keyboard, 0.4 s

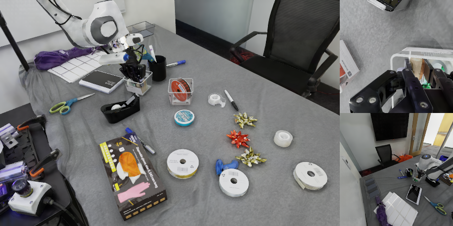R -169 563 821, 24 96 -13, -84 28 47, 24. Camera 615, -4 67 74, 100 6 0

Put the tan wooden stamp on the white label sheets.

> a3 r50 w2 x24
